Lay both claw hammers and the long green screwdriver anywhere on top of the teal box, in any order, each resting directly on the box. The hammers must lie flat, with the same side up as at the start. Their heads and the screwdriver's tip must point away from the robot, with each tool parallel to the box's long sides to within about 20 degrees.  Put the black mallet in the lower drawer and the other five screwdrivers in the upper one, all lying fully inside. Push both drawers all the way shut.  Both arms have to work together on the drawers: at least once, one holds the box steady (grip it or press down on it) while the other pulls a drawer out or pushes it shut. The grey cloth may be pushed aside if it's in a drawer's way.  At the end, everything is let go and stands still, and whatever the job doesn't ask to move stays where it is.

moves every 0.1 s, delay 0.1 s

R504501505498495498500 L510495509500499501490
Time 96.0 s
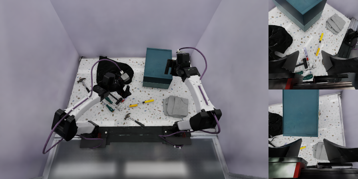C561 R573672388504569573599507488087 L492694361574552543556488418087

R509502510497490497500 L521490519500497502490
R511503514496485495500 L529484527500496503492
R514498517497482495500 L535474532502496502489
R512492518499479494500 L534469533503495502490
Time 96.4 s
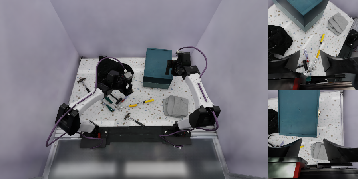C561 R575676390502573568600504493087 L497695366571556542557489419076

R509490518500478495500 L532471531502494502493
R509492517501477495500 L532475531501494502489
R509494517500477495500 L532479530501494503489
R509495516501477495500 L531480529501494503492
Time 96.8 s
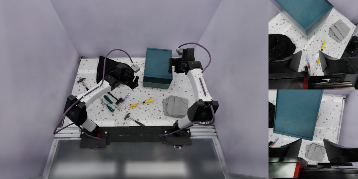C561 R579676395494575566600500510087 L507689376568558546561492421061

R508494517501477495500 L532481529501493503489
R508495516502476496500 L533481529501493503490
R507495515502477496500 L532482529501493503492
R508496515503476497495 L532486529500494503488
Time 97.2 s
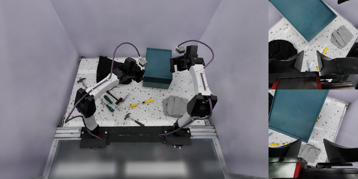C561 R583678401484577562595496530087 L519685387562560550565496424047

R507497515503476497495 L531491529500494503489
R506496515504476497500 L530493527500494503492
R505497515504476498500 L531499526500494503489
R504498514505476498500 L532503525500494504490
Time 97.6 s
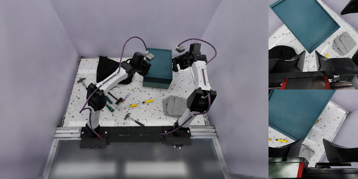C561 R586680405477578558589493545083 L527685396558562553568498427035

R503498514505476499500 L530505524500494503493
R504501515506474499500 L519503515500495502500
R504503517507471499500 L507501505499496502500
R503506518508469499500 L499495498
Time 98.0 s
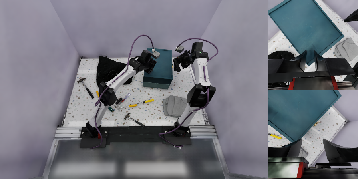C561 R588682409467577554578490561083 L536689403554564554571500429026

R502509518509468500500 L501485499502498498500
R499510517511468501500 L504484500503499497500
R497511516512468502500 L504486499502499497500
R495510514513470503495 L504486499502500497500
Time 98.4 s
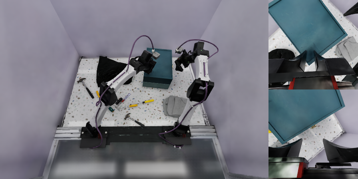C561 R591689416454575547557485581083 L535690403552566554572500431026

R494508512513472503495 L504487499502500497500
R492505510512476504500 L502491500
R492498506509483504500 L501494500
R493496505508486505500 L500494500
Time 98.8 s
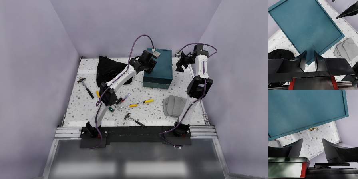C561 R591695419444572542539478590079 L536688403553565555572500431026

R493495503508488505500 L500495501
R494496504508488505500 L500495500
R495499503507489505500 L500495500
R495500504506489505500 L500495500
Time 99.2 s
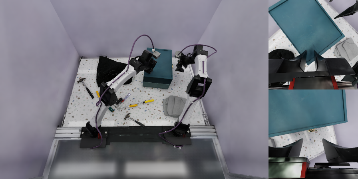C561 R590696420440569540530473592079 L536688403553565555572500431026

R495500504506490505500 L500495500
R495497503505491505500 L500495500
R495494500504494505500 L500495501
R496491499503496505500 L500495500
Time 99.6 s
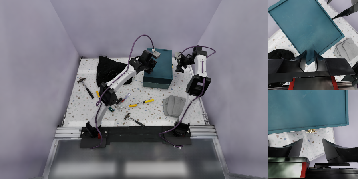C561 R590698422438568538524471593079 L536688403553565555572500431026

R496490498502497506500 L500496500
R496490498502498506500 L500496501
R496490498502498506500 L500497501
R496493498501498505500
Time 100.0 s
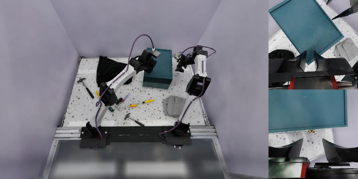C561 R590697422435566538523470593079 L536686403553564556572500431026

R497495498501499503500
R497496500 L500502500
hold
hold
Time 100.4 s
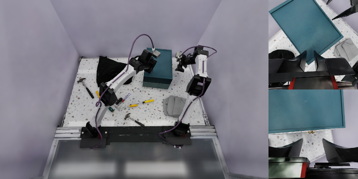C561 R589696421433564538523470592079 L536686403553564556572500431026

hold
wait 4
R501516500500498502500 L500507500
R502530501501496504500 L501513500
R502536502502495505500 L501517500
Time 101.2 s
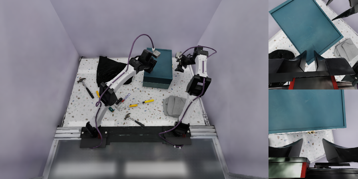C561 R588699421432563536523472593079 L537687403554563556572500431026

R504541505503494506500 L500520499
R504544507505493507500 L501518499
R503541507505493507500 L501513499
R496536507504494507500 L502511499
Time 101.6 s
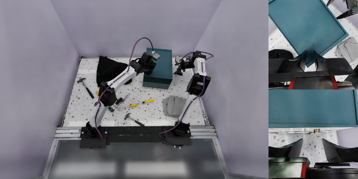C561 R589709421427560533520473594079 L536693402553565555572500431026

R491526508505494507500 L502511499
R487519508505495507500 L502514498
R487515507504496507500 L501516498
R487513506503497506500 L501516498
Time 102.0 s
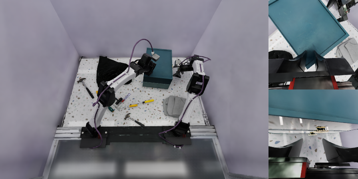C561 R588717422422554531518471594079 L537694403554562557572500431026

R488511506502497506500 L500516497498501502500
R486510505502497505500 L498516496498501503500
R485510505502497505500 L498516496498501503500
R484508505502497504500 L498516496498500503500
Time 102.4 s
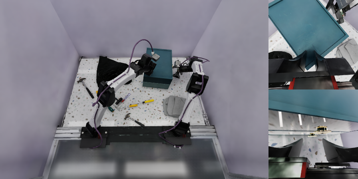C561 R587719423420551532518471594079 L537694403555561557572500431026

R484508505501497505500 L497516496497500504500
R486508503500498504500 L497516495497500504500
R489508502500498504500 L498516495497501504500
R492506502 L497515496497501504500
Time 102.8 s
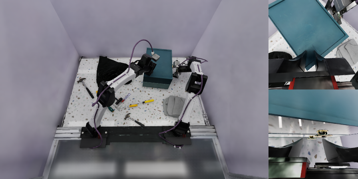C561 R584720424418548531517469594079 L538694403555560558572500431026

R493504501 L498515496496501504500
R493505501 L497515496496500504500
R494505501 L497515496497500504500
R494505501 L497514496497500504500
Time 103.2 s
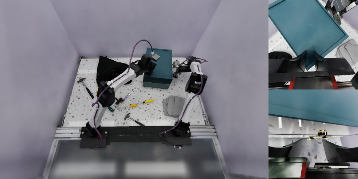C561 R584721424417547531517469593079 L538694403555560558572500431026

R496503501 L497514496497500504500
R498499501 L498514496496501503500
R500496502 L497514496496501503500
R500496502 L497513496497501503500
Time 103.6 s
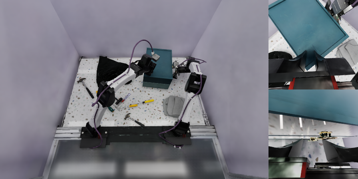C561 R583722424417547530517471594079 L538694403555560558573501431026

R500496501 L497513497497500503500
R500496502 L497513497497500503500
R500496502 L497513497497500503500
R500496502 L497512497497500503500
L498511498497500503500
L498511498497500503500
L498511498497500503500
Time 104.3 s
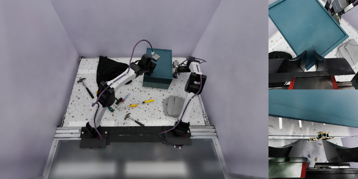C561 R583721425417546530517469594079 L538694403555560558573501431026

L498511498498500502500
L498511498497500503500
L498511498497500503500
L498511498497500503500
L498511498497500503500
L498511498497500503500
L498511498497500503500
R500501499500500499460 L498511498497500502500
R500501499500500499460 L498511498497500503500
R500501499499500500460 L498511498497500503500
R500500501500500500460 L498511498497500503500
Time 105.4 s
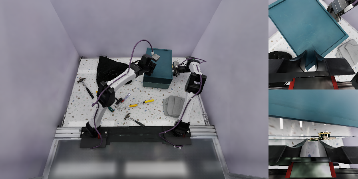C561 R582722424417547530517471594040 L538694403555560558573501431026

R500499501501500500461 L498511498497500502500
R501499501501500500461 L498511498497500502500
R501499501501500500461 L498511498497500502500
R508499500 L498511498497500503500
R516499499 L498511498497500503500
R530500497500502495490 L498511498497500503500
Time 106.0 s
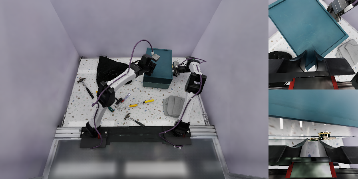C561 R582722424417547529517471594040 L538694403555560558573501431026

R542501495499503490490 L498511498498500502500
R554501493498505485490 L498511498497500502500
R564502492498506481490 L498511498497500502500
R565502492498507480490 L498511498497500502500
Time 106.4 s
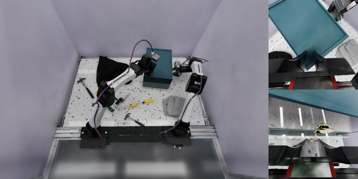C561 R590722423420552529516472595040 L538694403555560558573501431026

R560502493498506481490 L498511498498500502500
R554502493498506483490 L498511498497500502500
R543501495499505486490 L498511498497500503500
R539501496499504488490 L498511498497500502500
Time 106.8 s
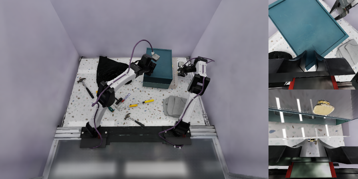C561 R601722422428562531516471594040 L538694403555560558573501431026

R537501496500504488490 L498511498498500502500
R538501496500504488490 L498511498498500502500
R535501497500504489490 L498511498497500503500
R535501497500504488490 L498511498497500502500
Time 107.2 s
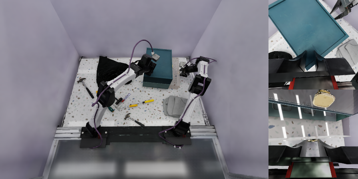C561 R604723422430564532516471594040 L538694403555560558573501431026

R535501497500504488490 L498511498497500502500
R534501497500504489490 L498511498498500502500
R534501497500504489490 L498511498498500502500
R532501497500503490490 L498511498497500502500
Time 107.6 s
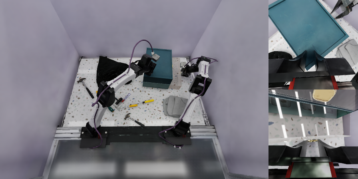C561 R607723421433567532516471594040 L538694403555560558573501431026

R529501498500503491490 L498511498497500503500
R526501498500503492490 L498511498498500502500
R523501498501503493490 L498511498498500502500
R521501499501502493490 L498511498497500502500
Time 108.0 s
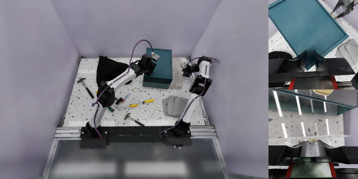C561 R609723421435569532516471594040 L538694403555560558573501431026

R521501499501502494490 L498511498497500502500
R520500499501502494490 L498511498497500502500
R518501499501502494490 L498511498497500502500
R512500500501501496490 L498511498497500503500
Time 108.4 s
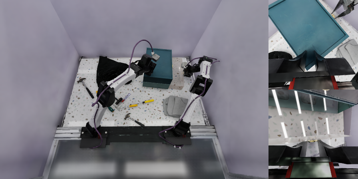C561 R613723421438571533517471594040 L538694403555560558573501431026

R507500501501501497490 L498511498498500502500
R505500501 L498511498498500502500
R505500502 L498511498497500503500
R504500502 L498511498497500503500
R504500502 L498511498498500502500
R503500502 L498511498498500502500
R503500502 L498511498497500502500
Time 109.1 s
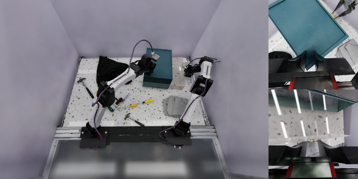C561 R613723420438571533517471594040 L538694403555560558573501431026

R503500502 L498511498497500503500
R503500502 L498511498498500502500
R503500502 L498511498498500502500
R503500502 L498511498497500503500
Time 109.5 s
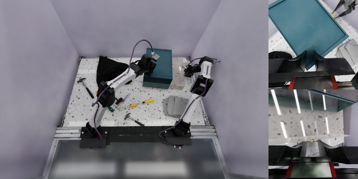C561 R613723420438571534517470594040 L538694403555560558573501431026

R503500502 L498511498497500503500
R503500502 L498511498497500502500
R503500502500500498521 L498511498498500502500
R503500502500500498521 L498511498498500503500
R503500502500500498520 L498511498497500503500
R493495497499500506500 L498511498497500502500
R487494494498500510500 L498511498498500502500
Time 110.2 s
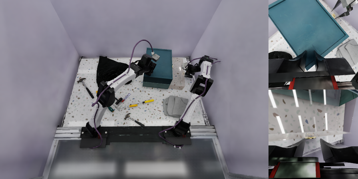C561 R618725423447577536514466593060 L538694403555560558573501431026

R485495492498500511500 L498511498498500502500
R485498491497500511500 L498511498497500503500
R487492489498500510500 L496496496497500502500
R491486487500501509500 L494481494497500502500
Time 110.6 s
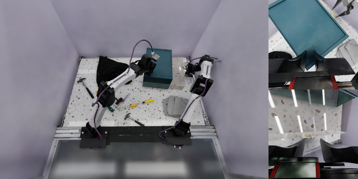C561 R617723424446575537514465593060 L538694403555560558573501431026

R495480487501502506500 L492467493498500502500
R497479486501502505500 L494465495
R496467484502502504500 L485461496500498498500
R495457482503502503500 L477455497502496495500
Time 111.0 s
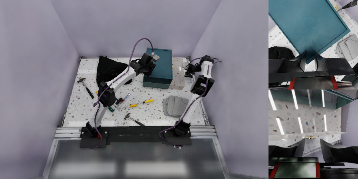C561 R616721421443574537515465593060 L533694399549570552572501431026

R494446478503503503500 L468449497502495493500
R494452482503502502500 L471449497503495493500
R500500500500500500500 L500500500500500500500
R500500500500500500500 L500500500500500500500
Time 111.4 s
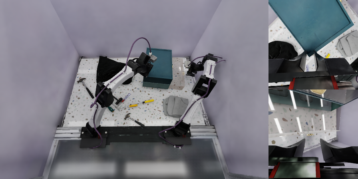C561 R617713419445573540516463591060 L526693395544575549574501432026

L506497507503500497500
L508499509503499497500
R500502501 L508499509503499497500
L508498509503499497500
L508498509503499497500
L508498509503499497500
L508498509503499497500
L508498509503499497500
R492490496 L493498506501497497500
R484479490 L478499503499494497500
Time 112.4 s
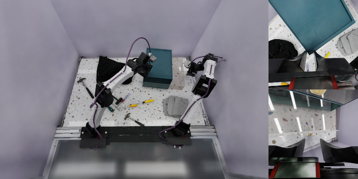C561 R617712419445573540516462591060 L526693395544575549574501432026

R477468484499501500500 L464499499498492497500
R476466483 L466498498497493498500
R467462480497501500500 L457497498495491499500
R459466478496501501500 L466470511504489490500
